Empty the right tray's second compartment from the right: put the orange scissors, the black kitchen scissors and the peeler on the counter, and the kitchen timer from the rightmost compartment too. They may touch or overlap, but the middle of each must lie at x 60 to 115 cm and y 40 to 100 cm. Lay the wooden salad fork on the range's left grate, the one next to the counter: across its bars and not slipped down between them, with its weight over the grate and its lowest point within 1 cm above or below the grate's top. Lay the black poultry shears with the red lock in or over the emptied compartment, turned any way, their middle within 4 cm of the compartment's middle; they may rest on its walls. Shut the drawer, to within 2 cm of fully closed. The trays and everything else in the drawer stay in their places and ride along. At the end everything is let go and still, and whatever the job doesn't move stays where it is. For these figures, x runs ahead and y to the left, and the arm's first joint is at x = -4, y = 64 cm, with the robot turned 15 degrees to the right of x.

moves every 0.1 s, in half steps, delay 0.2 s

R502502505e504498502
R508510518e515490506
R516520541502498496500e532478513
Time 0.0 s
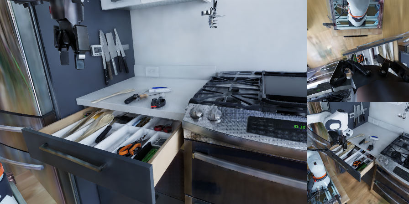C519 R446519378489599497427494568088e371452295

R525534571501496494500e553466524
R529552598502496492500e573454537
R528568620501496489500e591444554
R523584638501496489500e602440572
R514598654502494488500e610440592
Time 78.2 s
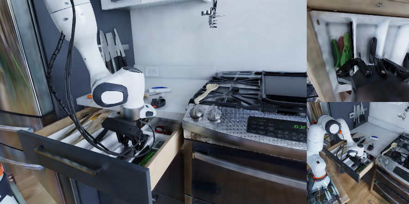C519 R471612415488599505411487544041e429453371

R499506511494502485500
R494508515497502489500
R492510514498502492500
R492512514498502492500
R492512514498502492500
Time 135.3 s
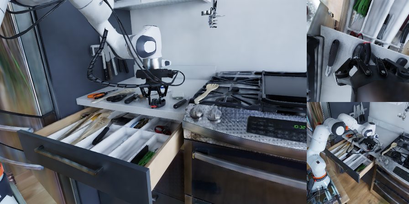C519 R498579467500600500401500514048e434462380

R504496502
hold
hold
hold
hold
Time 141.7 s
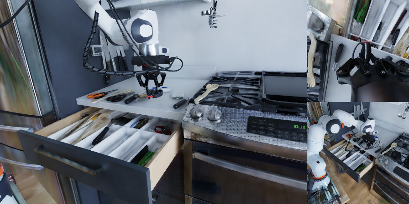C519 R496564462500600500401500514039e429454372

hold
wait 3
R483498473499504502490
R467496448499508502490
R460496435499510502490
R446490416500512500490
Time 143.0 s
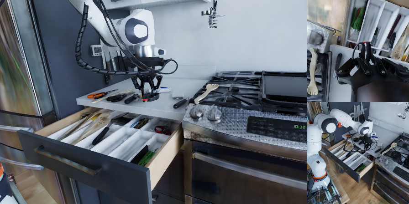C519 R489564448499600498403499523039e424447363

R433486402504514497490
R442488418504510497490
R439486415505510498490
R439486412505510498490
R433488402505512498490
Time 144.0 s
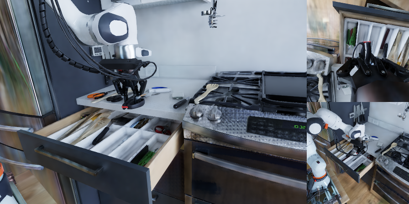C519 R474562424499600498406499535039e413439342

R446506423505510498490
R450526425506510497490
R450542420506512497490
R460564435504510497490
R471578452504506497490
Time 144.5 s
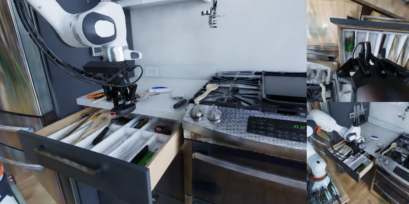C519 R465566412499600498409499541039e408437333

R482590470
R491570479
R496578486
R499584493
R499596497
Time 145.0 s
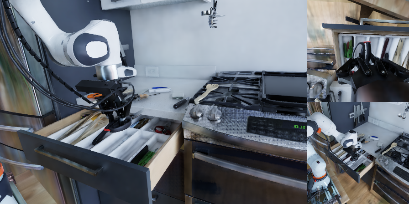C519 R463579408500600499409500543039e410438337

R496578495
R493584496
R494586499
R496592503
R496572500
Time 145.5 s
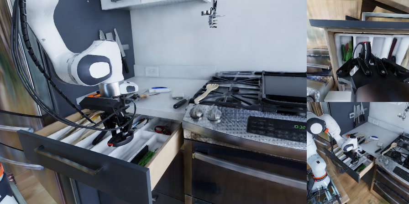C519 R463592408501600499410501544039e416440348

R498568499
R499562502
R498552504
R496550503
R497544501
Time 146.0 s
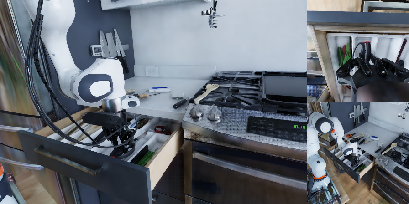C519 R463606408500600499410501544039e423446361

R497540496
R501536494
R501526494
R499522493
R498520492
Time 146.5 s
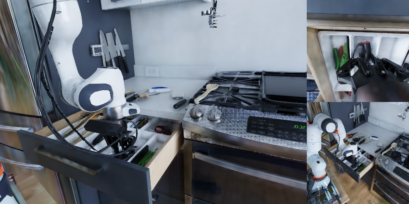C519 R463612408500600499410501543039e425449366

R497520489
R497520489
R497516489
R496510491
R498506492
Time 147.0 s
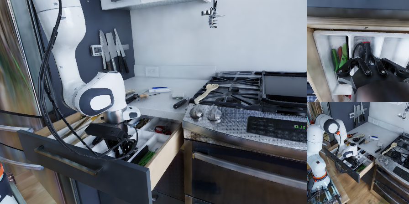C519 R463615408500600499410501543038e427451369

R498502492
R498502492
R498502492
R498502492
R498500492
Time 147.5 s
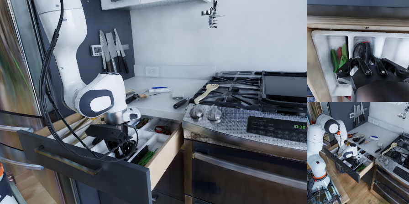C519 R463615408500600499410500543038e428452369

R498500492
R498500492
R498500492
R498500492
R498500492
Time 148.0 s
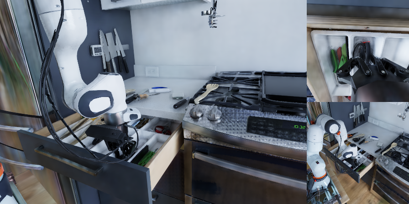C519 R463615408500600500410500543038e429452369

R498500492
R497500494
R497500494
R497500494499500502514
R497500494499500502505
R497500494499500502505
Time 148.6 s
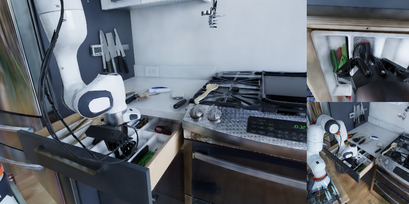C519 R463615408500600500410500543041e429452369

R495500497
R494500503
R495500504
R495500504
R495500504
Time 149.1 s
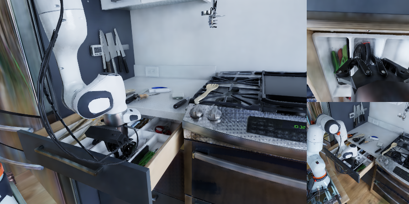C519 R463615407500600500410500543043e428451367

R495500504
R495500504
R495474504
R494448503
R495422502
R497400501
R496368495
R490346490
R463340475499506497500
R438340464497506496500
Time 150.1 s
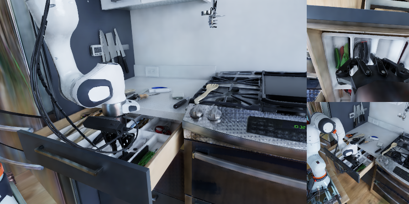C519 R462600407498600499409499541043e419444353

R417380455493506496500
R407418454490506497500
R404452455486506497500
R429474468489506496500
R434482471489506496500
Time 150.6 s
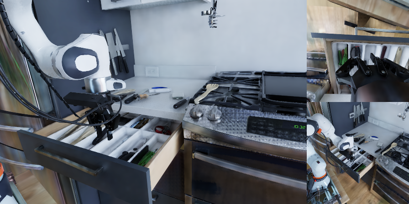C519 R446583399497600492409500541043e406437332

R434484471489506496500
R424484468487508495500
R439484478491506495500
R434482480491506495500
R428482477491508495500
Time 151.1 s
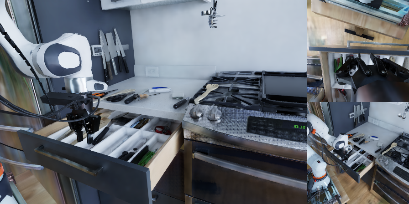C519 R434583393496599484409504541043e401437325

R417482473489508496500
R433482481493508496500
R430492482492508498500
R428502481490508497500
R419510477488508498500
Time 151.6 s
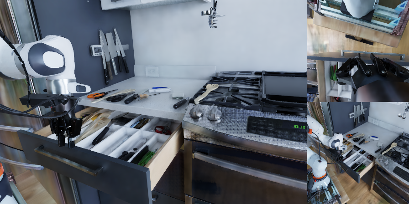C519 R420583386496597475409507542043e398438321

R435534485490506497500
R455552496495506497500
R474564506499506497500
R483558514501508498500
R488554518501508498500
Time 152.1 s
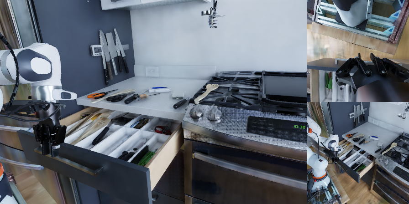C519 R411589382497595470409510541043e398438323

R492546523503506499500
R496542525504506497500
R497536526504506497500
R497530526504506497500
R499526527504506497500
